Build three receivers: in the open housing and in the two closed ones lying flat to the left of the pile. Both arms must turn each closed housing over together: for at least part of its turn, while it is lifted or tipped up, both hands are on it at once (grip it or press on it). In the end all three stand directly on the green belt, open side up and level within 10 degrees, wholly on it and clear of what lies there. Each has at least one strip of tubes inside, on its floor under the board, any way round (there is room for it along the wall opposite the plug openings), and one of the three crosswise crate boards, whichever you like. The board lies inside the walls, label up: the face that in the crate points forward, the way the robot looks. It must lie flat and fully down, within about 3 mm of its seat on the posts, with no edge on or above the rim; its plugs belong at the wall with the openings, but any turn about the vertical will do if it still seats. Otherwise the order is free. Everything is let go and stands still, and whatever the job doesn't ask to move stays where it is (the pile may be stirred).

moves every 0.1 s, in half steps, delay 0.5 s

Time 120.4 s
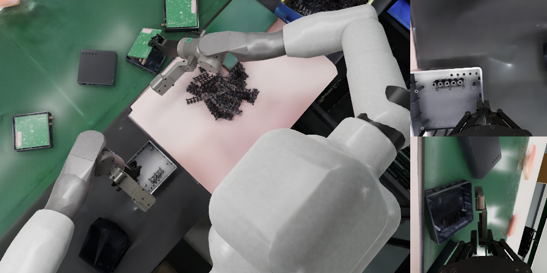C581 R458772364431563536443423529014e577698340 L449774263520596483435500424002e423662211

R479520510 L475500554500462500498
R478518512 L474504553499464501498e508500532
R487510504500500500516 L473506554499464501498e508502535
R496502501501500501516 L471508556500464503498
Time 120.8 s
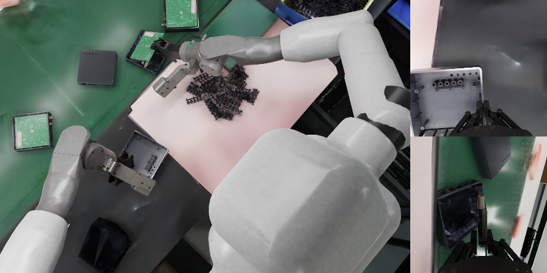C581 R459782365432564535443423529014e575701338 L445770272524596490462500408002e423661212

R499500501501500501513 L473510554501462501498
L477512553500462500498
L477514553500462500498
L478514551500462500498
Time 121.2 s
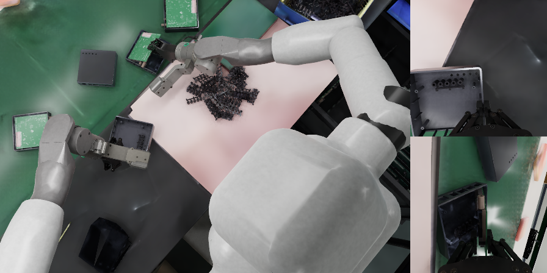C581 R456785366432564535443423529015e572703337 L441770282526596495485499401002e424662216

R504514496491500486500 L478514548500462500498
R507524496484500471500 L479516547501462501498
R508518494484498468500 L481518546501462501498
R513514493484500471500 L482518541500462500498
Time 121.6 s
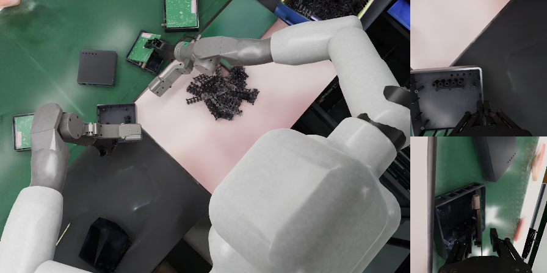C581 R456784367431563536443423528028e570703338 L435772294526596504516500401002e426666223

R525494488488500478500 L484518540500462500498
R528470485493500485500 L485518538500464500498
R530448487499500499500 L488516533500466500498
R524434487506498511500 L491516527500468500498
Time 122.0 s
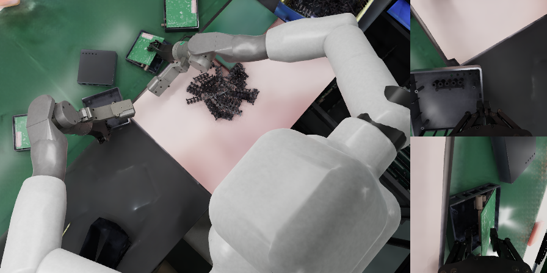C581 R458789365444577529431436535028e568701339 L431774302524597511540500408002e428670227

R522446488506500511500 L493514518500476500498
R514474491 L493514521500474500498
R503492497 L490516524500466500498
L492518523500462500498
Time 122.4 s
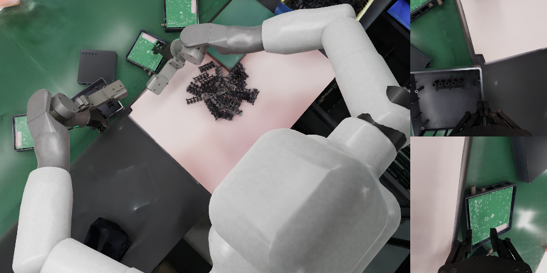C581 R464785362453585525425447538028e568697342 L427777310520596517563500422002e430674231

L493520521499462499498
L496520518499464499498
L496520516500462500498
L497518511500462500498
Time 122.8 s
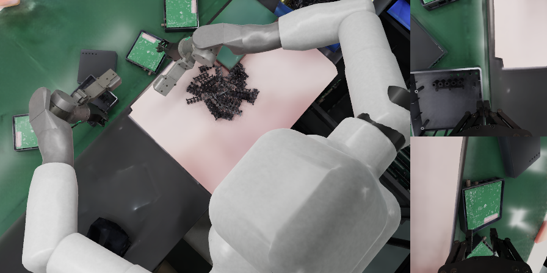C581 R467778360449582527427442537028e575694344 L424780315515596522581500441002e433678233

L502518510500464500498
L504518507500464500499
L506520503499462499498
L507532501500478497498
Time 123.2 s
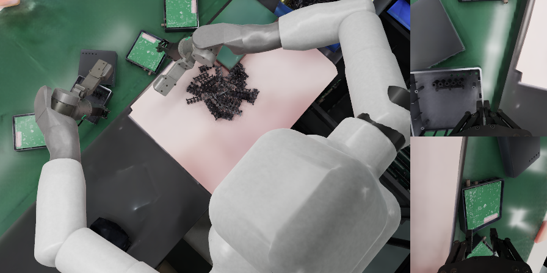C581 R467778360449582527427442537028e575694344 L422782319510596524593500463002e435682234

L507546501
L503546497
L504538496
L503530497
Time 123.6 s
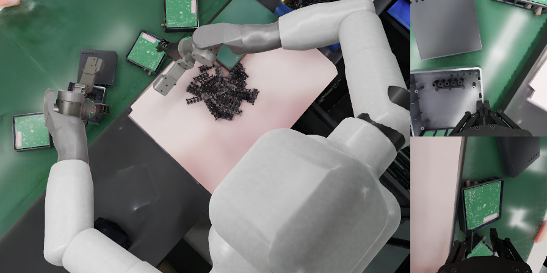C581 R467778360449582527427442537028e575694344 L421786320502596526600500491002e438688235

L503526497
L503516497499502501517
L503508497499502501517
L501504499499500501513
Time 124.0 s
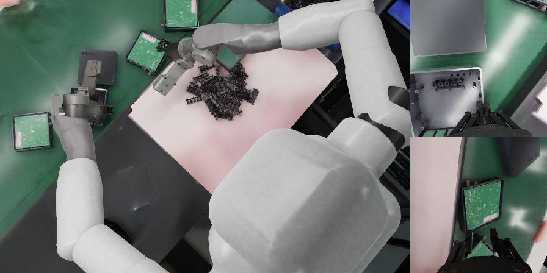C581 R467778360449582527427442537028e575694344 L422793321502596527600500493002e441691236

L503504500
L503504500
hold
hold
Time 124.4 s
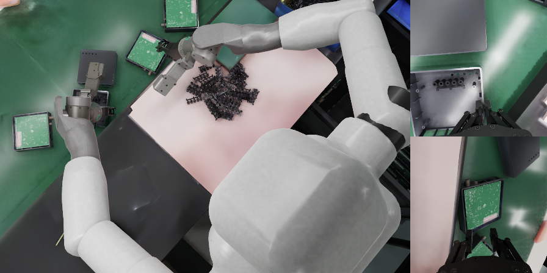C581 R467778360449582527427442537028e575694344 L422796320502596527600500492016e443693238

hold
hold
hold
hold
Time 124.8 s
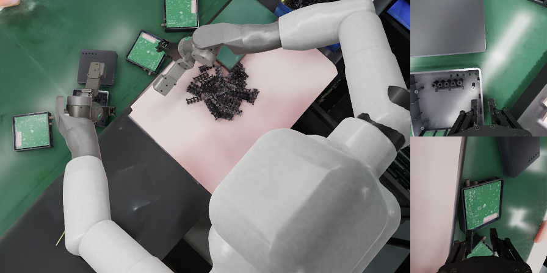C581 R467778360449582527427442537028e575694344 L422796321502596526600500492017e442692237

L500470497
L500440497
L496446504
L497444506
L500434500
L494444503
L486460480501500499514
L474466455501500499514
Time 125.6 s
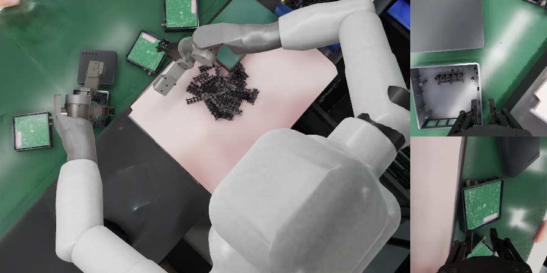C581 R467778360449582527427442537028e575694344 L422789320501597526600501492017e439690234

L465462450501500499509
L471462450501500499516e465460447
L471460447501500501514e468456447
L464462445500500503509
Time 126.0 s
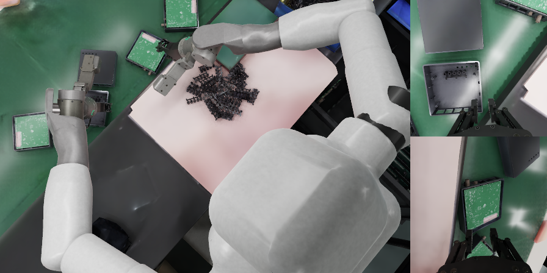C581 R467778361449582527427442537028e575694344 L421779316502597525600500492026e433685227

L470462448500500500516
L470460448500500500514
L468462447501500501509
L468462447500500500516
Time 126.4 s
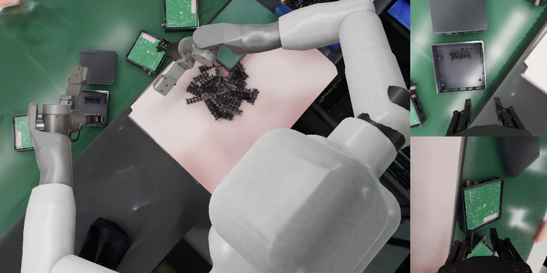C581 R467778361449582527427442537028e575694344 L416773307502597526600500492043e428680218

L469462445500500500514
L468462450501500501509
L470464448e494458452
L470462448e496456455
